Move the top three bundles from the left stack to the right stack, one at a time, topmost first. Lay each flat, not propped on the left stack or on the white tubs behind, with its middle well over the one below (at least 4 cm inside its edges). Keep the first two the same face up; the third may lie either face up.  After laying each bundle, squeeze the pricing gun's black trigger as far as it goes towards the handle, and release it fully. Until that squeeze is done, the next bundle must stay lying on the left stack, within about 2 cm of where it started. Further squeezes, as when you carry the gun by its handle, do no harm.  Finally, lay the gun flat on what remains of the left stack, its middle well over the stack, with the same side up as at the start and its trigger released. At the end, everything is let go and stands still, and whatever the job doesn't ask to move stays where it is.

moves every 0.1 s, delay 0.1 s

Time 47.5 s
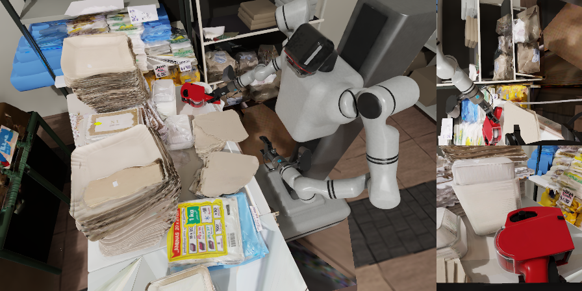C553 R486728507421561512515501599050e594645491 L548711413471537588511593465064e615651329

R506484502502500507490
R502489501501500505490
R499494502
R497495501
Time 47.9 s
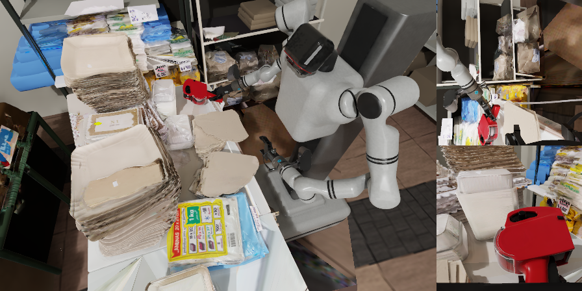C553 R489724508418556513515500599050e597643492 L548711413471537588511593465064e615651329

R497495501
R497495500
R497495500
R497496500
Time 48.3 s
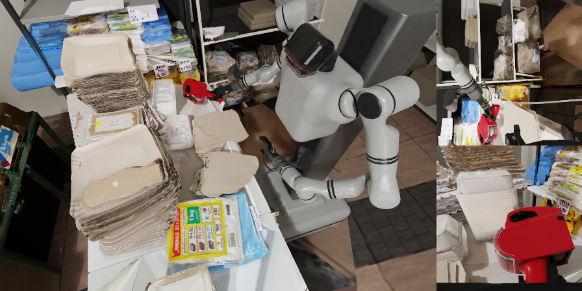C553 R489724508418555513515500599050e597642492 L548711413471537588511593465064e615651329

R498497500
R499498500
hold
hold
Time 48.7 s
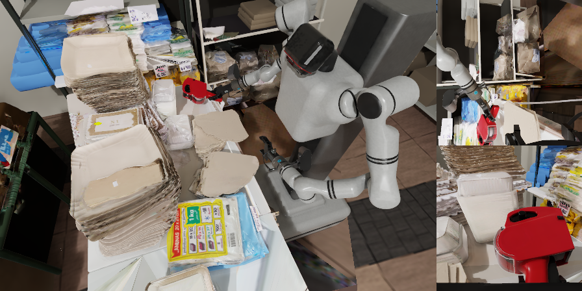C553 R488723508417555513515500599050e597642492 L548711413471537588511593465064e615651329

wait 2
R500497501501499500490e500498502
R500490503503496502490e502492511
R502481503505491503490e502483522
R505474501507486504490e503473530
R510470494508481504490e502465535
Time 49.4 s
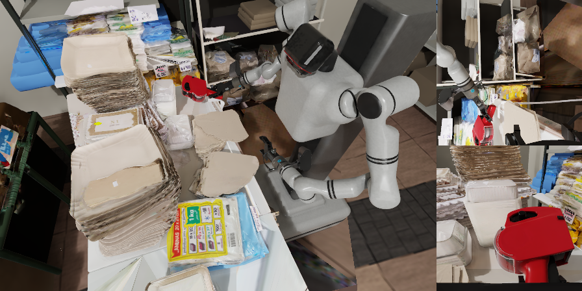C553 R488719508415552509509498600050e598639496 L548711413471537588511593465064e615651329

R518471485506478503490e500458537
R527474478503477500490e497454535
R536478474500477497490e494452531
R542482473498478495490e492453526
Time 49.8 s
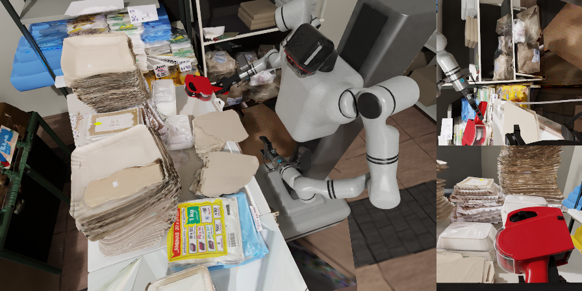C553 R497706500414549483477492597050e597621511 L548711413471537588511593465064e615651329

R543486476498481493490e491458520
R537489482498486493490e492467514
R524493490498492495490e494480508
R510498498499497498490e497492503
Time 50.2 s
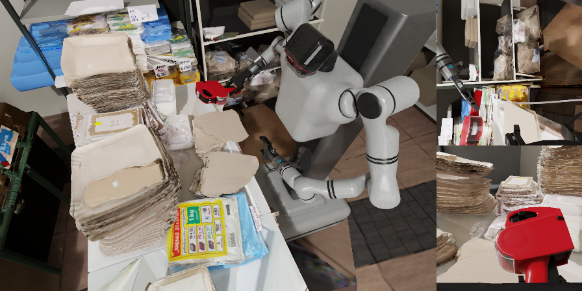C553 R512700490425554462454499589050e595607519 L548711413471537588511593465064e615651329

R502500500
hold
hold
hold
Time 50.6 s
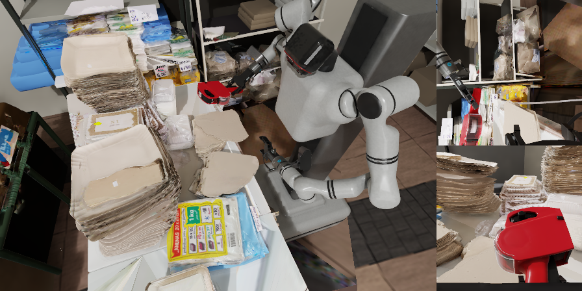C553 R514700490426554460453500588050e594605520 L548711413471537588511593465064e615651329

R498502498e498502501
R491503490499498501490e493507503
R481505478498496502490e486513505
R472507466498494502490e478519507
R468507454497492502490e471523508
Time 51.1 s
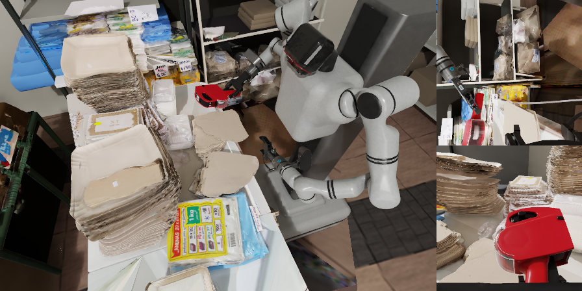C553 R509702484427553457449501586050e589609521 L548711413471537588511593465064e615651329

R467506442496489503490e463526507
R469506432496486502490e457527505
R474503424497484501490e452527502
R482501417498482501490e448524498
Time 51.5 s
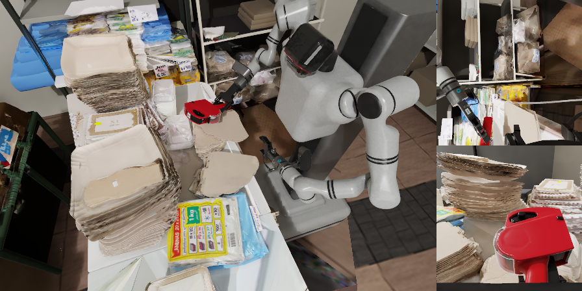C553 R497706460435550443435503576050e574619523 L548711413471537588511593465064e615651329

R493500415498480500490e445522493
R504498416499478500490e444518489
R514497421501476500490e446513485
R522497429502477499490e449509483
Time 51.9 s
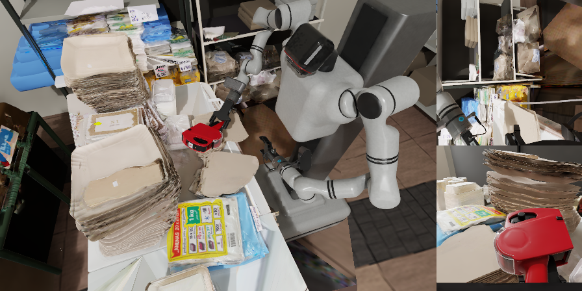C553 R495707430451549428418503557050e555626521 L548711413471537588511593465064e615651329

R526497441503478501490e454506481
R529497452502480500490e461503481
R526498464503483501490e469501483
R521499475503486502490e477500487
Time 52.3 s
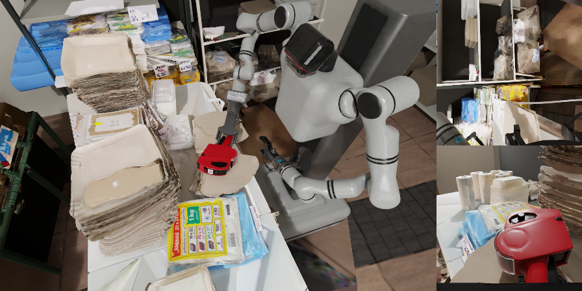C553 R507706404478553418404501527050e535629514 L548711413471537588511593465064e615651329

R514499485501493499490e486500491
R505499494501497501490e495500497
R502499498
hold
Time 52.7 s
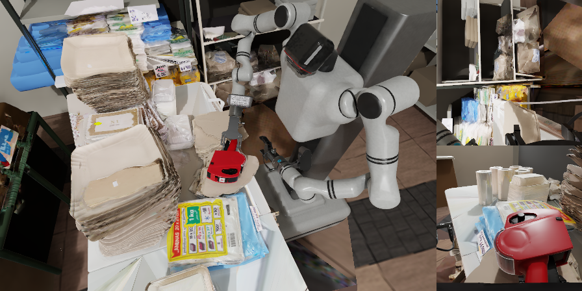C553 R511706399486555418401500517050e530629511 L548711413471537588511593465064e615651329

hold
hold
R501501499501499500490e499501499
R503506497503499499490e501505497
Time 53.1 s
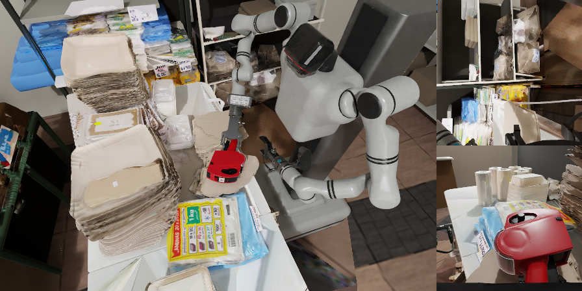C553 R511706399486555418402500518050e530629511 L548711413471537588511593465064e615651329

R503510497506499499490e504510495
R502512498508499499490e507513495
R499513502509500499490e507512495
R500508502506501498490e505508496
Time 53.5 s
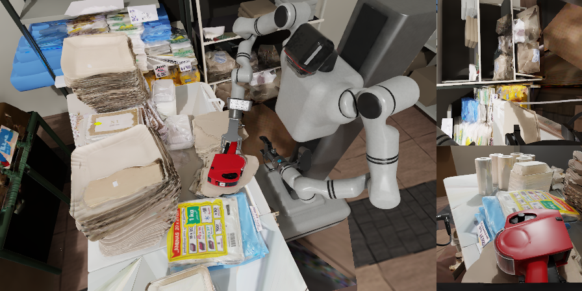C553 R511710399487563423401500517050e532632509 L548711413471537588511593465064e615651329

R500503501e502504499
hold
R501502501
R500502501
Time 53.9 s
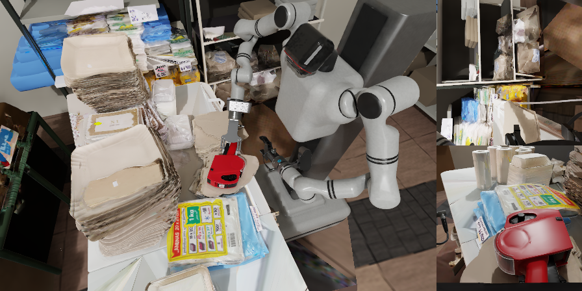C553 R511711399487566426401500517050e533634508 L548711413471537588511593465064e615651329

R500502501
R500502501
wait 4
R498501501500500500517
R496501502500500500517
R497500502500500500514
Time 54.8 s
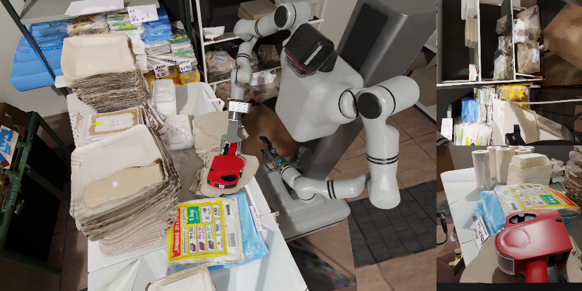C553 R511712399487565425401500517057e533634508 L548711413471537588511593465064e615651329

hold
R501494501
R501488503
R500485503
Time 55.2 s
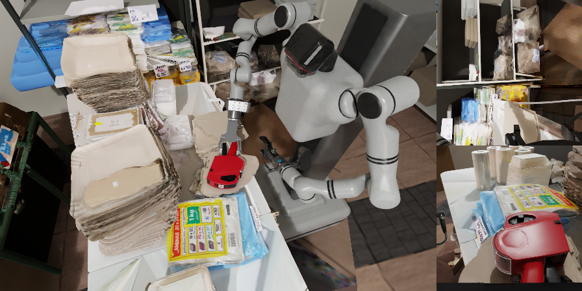C553 R511710399487565425401500517065e532633509 L548711413471537588511593465064e615651329

R500490504
R501490505
R502489507
R502488508
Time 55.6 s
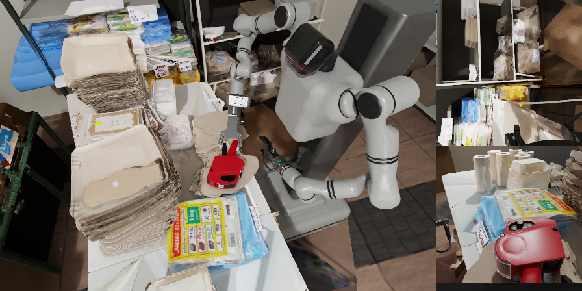C553 R511705401487565425401500517065e532630511 L548712413471537588511593465064e615651329

R502488509
R501487509
R501487508
R501490507
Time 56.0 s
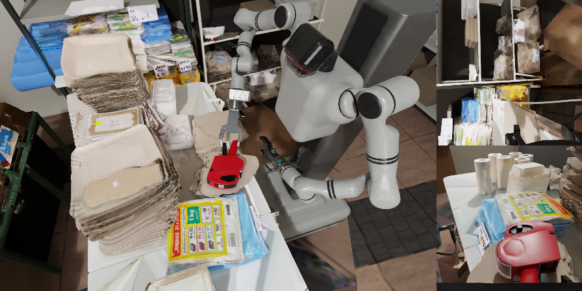C553 R511700403487565425401500517065e533626514 L548712413471537588511593465064e615651329

R501496504
R501499502
hold
hold
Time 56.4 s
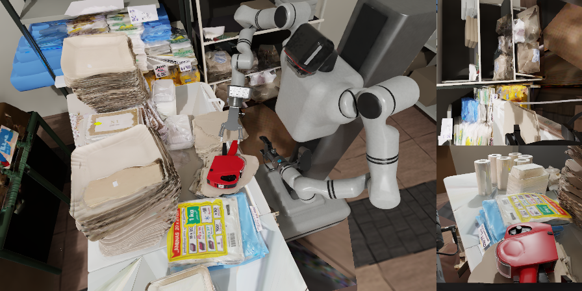C553 R511698405487565425401500517065e533624515 L548712413471537588511593465064e615651329

hold
hold
hold
hold
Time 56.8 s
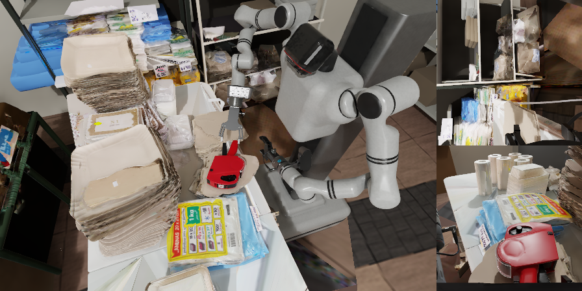C553 R511698405487565425401500517065e533624515 L548712413471537588511593465064e615651329

hold
hold
hold
hold
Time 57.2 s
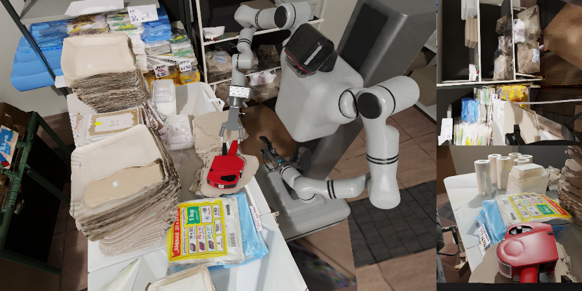C553 R511698405487565425401501517065e533624516 L548712413471537588511593465064e615651329

hold
hold
hold
hold
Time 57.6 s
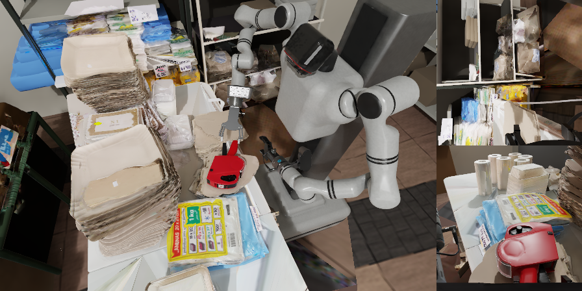C553 R511698405487565425401501517065e533624516 L548712413471537588511593465064e615651329

done
